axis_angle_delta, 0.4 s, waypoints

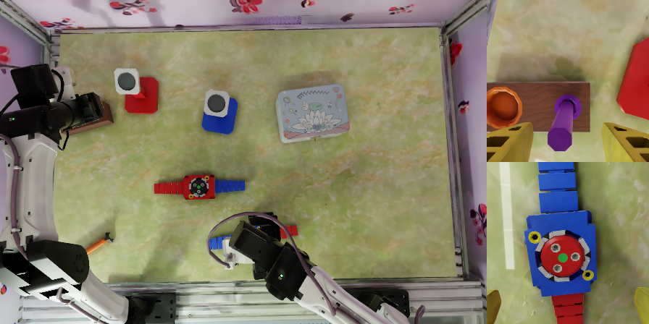R 179 -14 74, 4 18 -98, 100 7 5, 92. L 523 412 108, 39 11 -92, 24 -97 -1, 46. Camera 307 20 862, 9 0 -100, -2 -100 0

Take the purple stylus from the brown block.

right position: 0.0 0.0 0.0; rotation: 0.53 -0.47 0.71 0.2; gripper: 9.3
left position: 0.3 0.3 -0.9; rotation: 0.18 -0.98 -0.01 0.2; gripper: 4.5
